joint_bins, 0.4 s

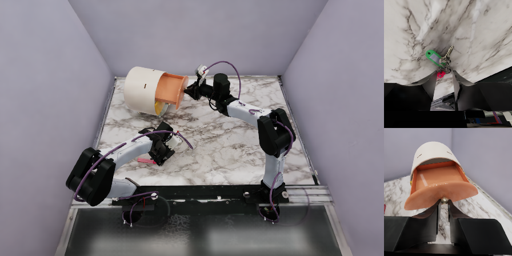R joints 29 116 83 29 -31 -2, 471 58 215, 50 86 -7, 87 -50 -1, 18. L joints -33 80 40 -42 3 17, 173 203 22, 9 -11 -99, -75 -66 0, 41. Camera -113 44 852, 49 -1 -87, -1 -100 0

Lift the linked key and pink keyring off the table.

128 128 128 128 128 128 15 128 128 127 128 128 128 115
